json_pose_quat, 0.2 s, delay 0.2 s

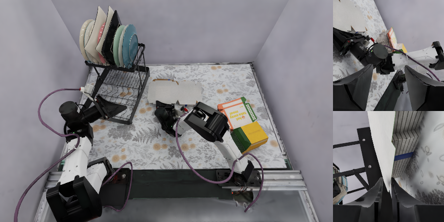R 404 83 36, 95 10 -29, -29 0 -96, 11. L 240 215 249, 63 -78 -2, -41 -36 84, 52. Camera -140 6 849, 52 3 -86, 2 -100 -2
{"right": {"position": [0.404, 0.083, 0.036], "rotation": [0.448, -0.588, 0.547, -0.393], "gripper": 0.011}, "left": {"position": [0.240, 0.215, 0.249], "rotation": [0.567, 0.714, 0.036, 0.410], "gripper": 0.052}}

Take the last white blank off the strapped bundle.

{"right": {"position": [0.404, 0.083, 0.044], "gripper": 0.000}}
